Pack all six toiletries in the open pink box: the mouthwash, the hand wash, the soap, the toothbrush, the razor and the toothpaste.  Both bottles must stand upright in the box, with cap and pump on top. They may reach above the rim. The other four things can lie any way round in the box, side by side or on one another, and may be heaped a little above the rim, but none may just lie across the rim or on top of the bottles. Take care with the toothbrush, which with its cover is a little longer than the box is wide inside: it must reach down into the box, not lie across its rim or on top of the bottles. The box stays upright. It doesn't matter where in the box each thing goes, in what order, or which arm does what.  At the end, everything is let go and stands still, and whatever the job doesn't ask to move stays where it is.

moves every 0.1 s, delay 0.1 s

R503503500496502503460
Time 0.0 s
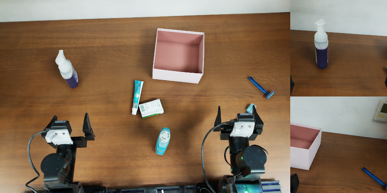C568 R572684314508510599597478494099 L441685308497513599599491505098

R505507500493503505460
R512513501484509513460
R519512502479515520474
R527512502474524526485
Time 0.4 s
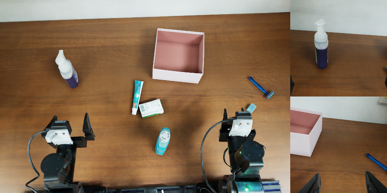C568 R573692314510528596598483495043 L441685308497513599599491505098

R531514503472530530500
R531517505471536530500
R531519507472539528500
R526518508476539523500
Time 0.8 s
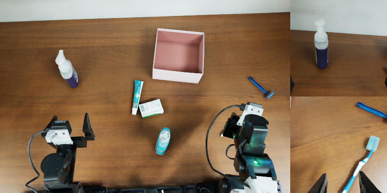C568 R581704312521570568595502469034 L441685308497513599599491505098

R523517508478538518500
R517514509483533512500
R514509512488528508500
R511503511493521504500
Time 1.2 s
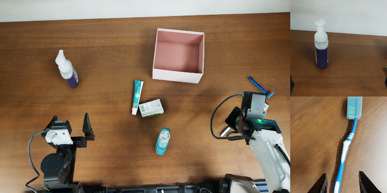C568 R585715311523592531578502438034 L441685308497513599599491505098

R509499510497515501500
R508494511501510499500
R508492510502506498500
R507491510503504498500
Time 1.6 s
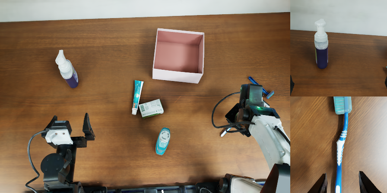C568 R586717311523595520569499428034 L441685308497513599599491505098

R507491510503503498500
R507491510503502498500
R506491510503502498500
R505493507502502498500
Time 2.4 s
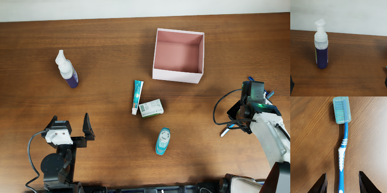C568 R588715313525594522567499425034 L441685308497513599599491505098

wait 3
R500507500
R500514501
R503525502
R504535498
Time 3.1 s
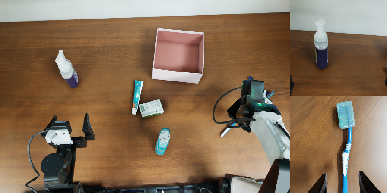C568 R589716316526593525566501425034 L441685308497513599599491505098

R503534491495500501500
R501528488495499501500
R499517490496498501500
R498512489496497501500
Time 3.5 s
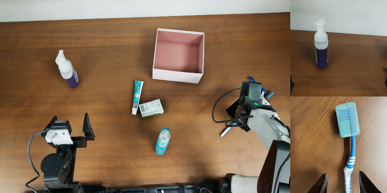C568 R590724318526593524564501424034 L441685308497513599599491505098

R497510489497497501500
R497509490497497501500
R496509490497497501500
R496509490497498501500
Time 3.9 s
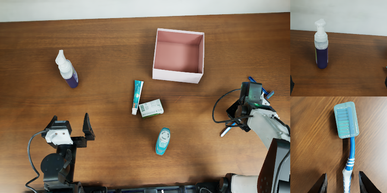C568 R591724317526594523565501424034 L441685308497513599599491505098

R496507492498498501500
R497504496
R498502499
hold
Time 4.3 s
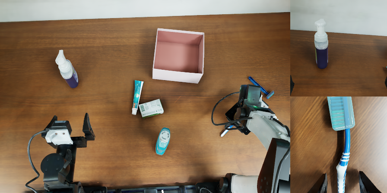C568 R590726315526594521566499425034 L441685308497513599599491505098

hold
hold
hold
hold
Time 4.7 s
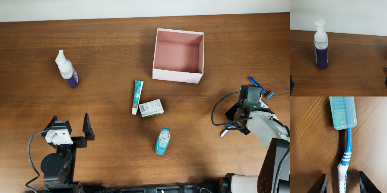C568 R590726315525594522566499425034 L441685308497513599599491505098

hold
R500504499
R499508497
R499510496
R498512494
R497512491496500501466
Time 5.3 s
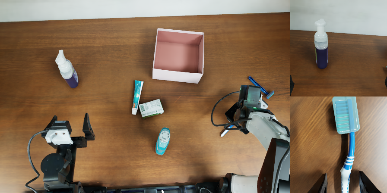C568 R590726317526593525566501425034 L441685308497513599599491505098

R497511490495500501466
R493512491496499503487
R492512492496499504492
R492512492496499504492
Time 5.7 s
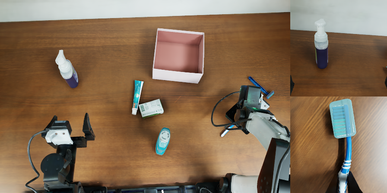C568 R592726316529592525565499424009 L441685308497513599599491505098

R492512492496499504492
R492512492496499504492
R492512492496499504492
R492502492496499504492
R492492492496499504492
R489468495497497504492
R487444503500494503492
R477428519504483501492
R468420532508472499492
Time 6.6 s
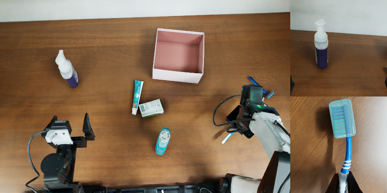C568 R588718310524596515568494427009 L441685308497513599599491505098

R456427537506462498492
R451433539504457498492
R448444548503455497492
R447454555502454497492
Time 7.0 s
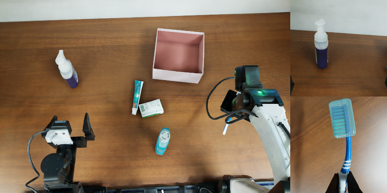C568 R575696320517595526590496457009 L441685308497513599599491505098

R449469561501455496492
R451477565501456496492
R454485568502458495492
R456489570502459495492
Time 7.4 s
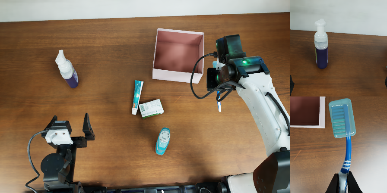C568 R560688340507595532600492500009 L441685308497513599599491505098

R458494571502461495492
R458496572503462496492
R461499567504466496492
R462501563504469497492
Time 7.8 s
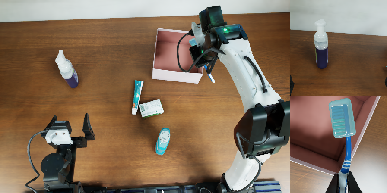C568 R548689364499594533592488536009 L441685308497513599599491505098

R468505550503475498492
R473509541504480499492
R481509522503486499492
R486507511502490500492
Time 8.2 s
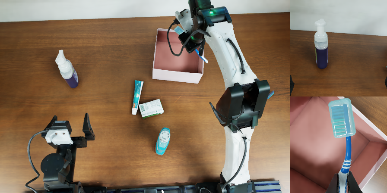C568 R541694381494594534581484556009 L441685308497513599599491505098

R488500505502494500492
R490498504502496501492
R490498503501497501492
R491499502
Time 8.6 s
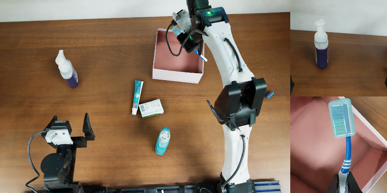C568 R540695382494594534578483560009 L441685308497513599599491505098

R491499502
R491498502
R492498502
R495497502
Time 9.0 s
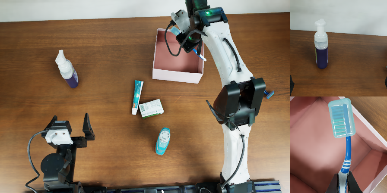C568 R538695382493594535577483561009 L441685308497513599599491505098

R498498501
hold
hold
hold
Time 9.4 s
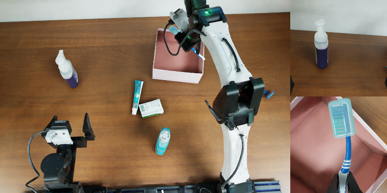C568 R537695383492593535577483562009 L441685308497513599599491505098

R499506500500501500492
R497512500501502501492
R495524500501503501492
R495534494499503501492
R498533492499503500492
R501531491500503500492
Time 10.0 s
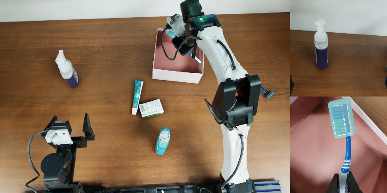C568 R535705384491593536577483562009 L441685308497513599599491505098

R503527492500504500492
R504526493500504500492
R504523496501503500492
R504527496
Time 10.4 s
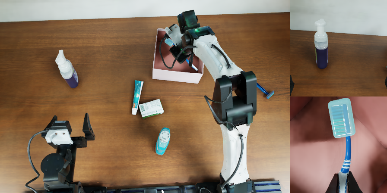C568 R535716383491593536577484561009 L441685308497513599599491505098

R503527496
R503528496498503499492
R504525495498503499492
R504523494497503499492
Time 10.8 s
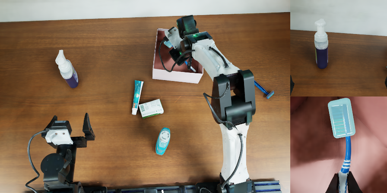C568 R534722385490592539578483561009 L441685308497513599599491505098

R504516493497503499492
R504512495498503499492
R504509495499503499492
R504509495499503499492
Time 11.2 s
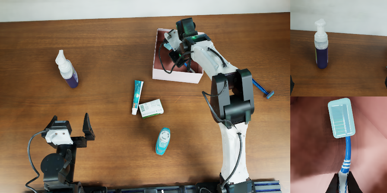C568 R535724384490592538577483561009 L441685308497513599599491505098

R504509494498503499520
R504509494498503499520
R504506495498502499515
R503504497
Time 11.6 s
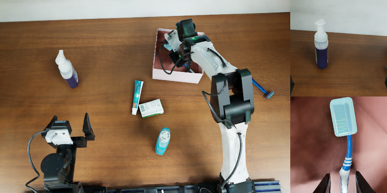C568 R535726383491592537578484560027 L441685308497513599599491505098

R502502499
R502502499
R502494499
R502486499
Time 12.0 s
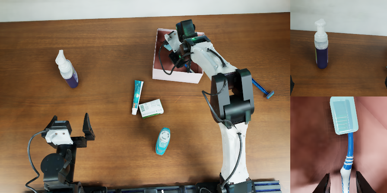C568 R535726383491593537579484560027 L441685308497513599599491505098

R501463499500502500500
R500440501
R491414503504509503500
R482392504507516505500
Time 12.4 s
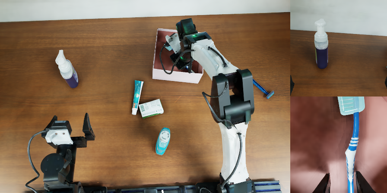C568 R536723378494596527580488559027 L441685308497513599599491505098

R467390493509521507527
R457398482510523508527
R449420466507524508514
R446437458506526508500
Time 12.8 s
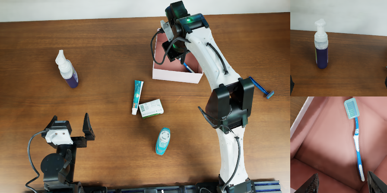C568 R526698371497596526589490545054 L441685308497513599599491505098

R445459453506527508500
R446473452506527508500
R451496451505527507500
R455514453505527506500
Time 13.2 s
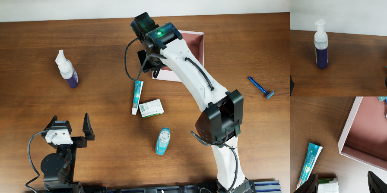C568 R505691354499596527596493526054 L441685308497513599599491505098

R468531463505527505500
R478538473505526505500
R492533487505524505500
R500528497505521504500
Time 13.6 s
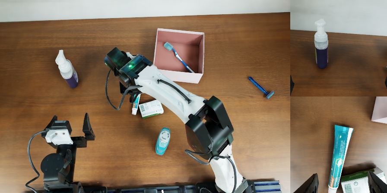C568 R492707340503596529600496506054 L441685308497513599599491505098

R504518503505516503500
R505513503503512501500
R504506503502507500500
R502502504502504500500
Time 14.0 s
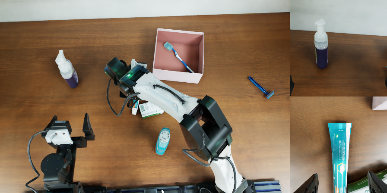C568 R492714339505595531599499489054 L441685308497513599599491505098

R502500503
R502500503
R502499503
R501499503
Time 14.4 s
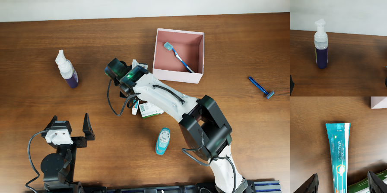C568 R492715339505595532599499487054 L441685308497513599599491505098

R501499503
R501499502
hold
hold
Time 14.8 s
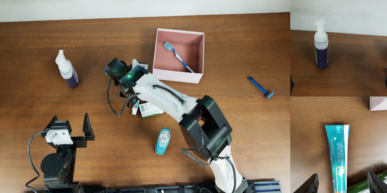C568 R493715340506594533599499487054 L441685308497513599599491505098

R499506503
R497513506500499500500
R498525508
R500532509
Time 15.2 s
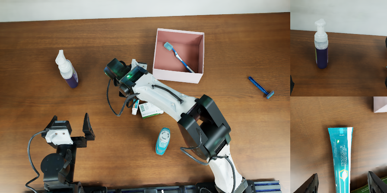C568 R491717341505594534599500487054 L441685308497513599599491505098

R503527507
R506521505498498498500
R505510503
R503504502
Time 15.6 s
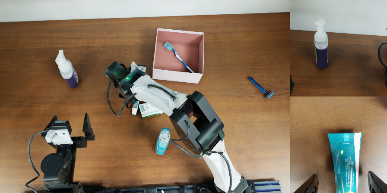C568 R491725343505594534599499487054 L441685308497513599599491505098

R503502500
R503502500
R502502500
R502502500
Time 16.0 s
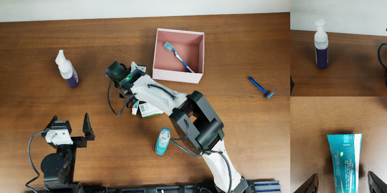C568 R491726343505594534599499487054 L441685308497513599599491505098

R502502500
R501502500
hold
hold
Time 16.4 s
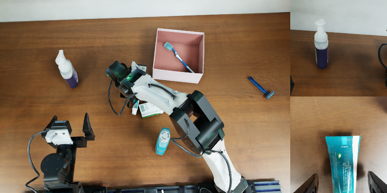C568 R492726344506594533599498488054 L441685308497513599599491505098

hold
hold
hold
R500500499500500501460
R500500500500500500460
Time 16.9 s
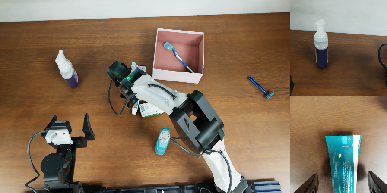C568 R492726344505594533599498489045 L441685308497513599599491505098

R500499500500500500465
R500499500500500500471
R500499500500500500471
R500499500500500500471
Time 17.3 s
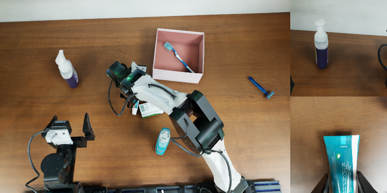C568 R492726344505594533599499489029 L441685308497513599599491505098

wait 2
R500492500
R500484500
R499463501500495501490
R496442505500490502490
R495417515503482505490
R495397523505476509490
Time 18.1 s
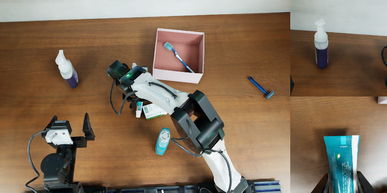C568 R495722340510596525599491494029 L441685308497513599599491505098

R504393533506472510490
R513400539507470509490
R524418546508469508490
R531431549509468507490
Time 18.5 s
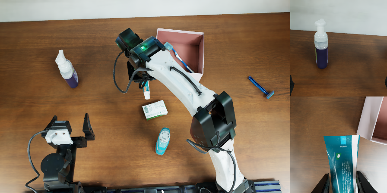C568 R500695350498597526599498517029 L441685308497513599599491505098

R537456554512469505490
R540480557514469504490
R537507551510471501490
R534519545506473498490
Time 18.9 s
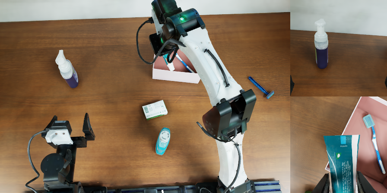C568 R516681370485592536592500540029 L441685308497513599599491505098

R521527532504477498490
R510525526504480500490
R500514513504484501490
R495512504502488501490
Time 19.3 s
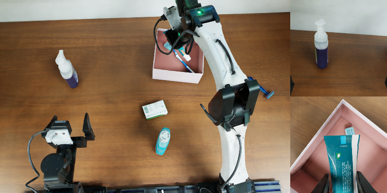C568 R526691381481592535583496556029 L441685308497513599599491505098

R494508500501492501490
R494503499500495501490
R495497500501497502490
R495496501501498502490
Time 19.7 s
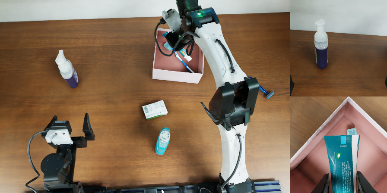C568 R526695382479592533579495562029 L441685308497513599599491505098

R495497501
R496496501
R496497501
R497497502
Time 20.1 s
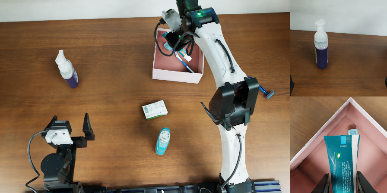C568 R526695381478592533578496562029 L441685308497513599599491505098

R498497502
R498497502
R499497502
R499497502
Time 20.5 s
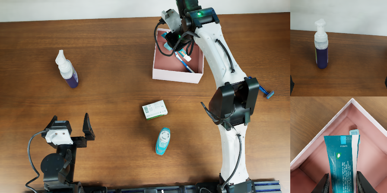C568 R525694381477592533578497563029 L441685308497513599599491505098

R499497502
R499498501
hold
hold
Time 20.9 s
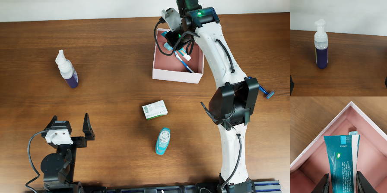C568 R525694382477591534578496563029 L441685308497513599599491505098

hold
R501507500497500499490
R502512500494500499490
R502528499492500498490
R502540499492501498490
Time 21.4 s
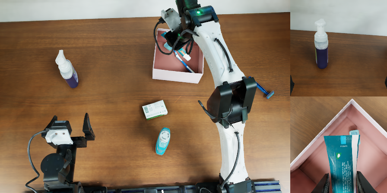C568 R525696382478593531578498563029 L441685308497513599599491505098

R503548497494501499490
R504552494496501499490
R505555488494501499490
R505546489495501499490
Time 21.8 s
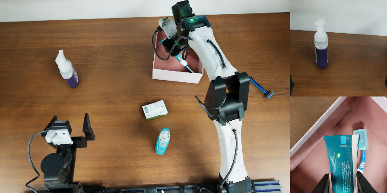C568 R525712383479594527578499563029 L441685308497513599599491505098

R504533495
R504530496
R504527495496501499490
R504525493496501499490
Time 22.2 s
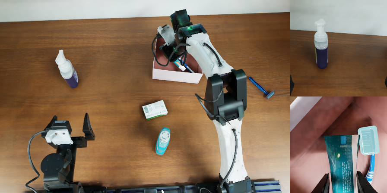C568 R524720384478594528578499563029 L441685308497513599599491505098

R505519492496501499490
R505514492496501499490
R505511493496501499490
R505511493496501499490
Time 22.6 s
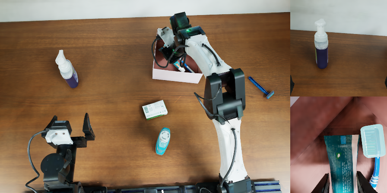C568 R524723384479594528578499563029 L441685308497513599599491505098

R505511493497501499514
R504509493497501499513
R504508494497501499511
R503504497
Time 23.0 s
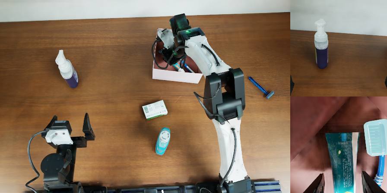C568 R525725383479594526578500563041 L441685308497513599599491505098

R503504497
R503503497
R502495498
R501485499
